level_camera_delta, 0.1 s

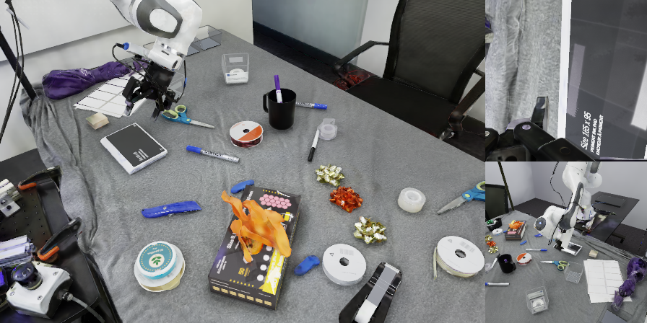R -326 538 791, -52 77 -37, 57 64 52, 85. Camera 624, -4 68 74, 100 6 0

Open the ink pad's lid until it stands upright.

R506517499496498496501
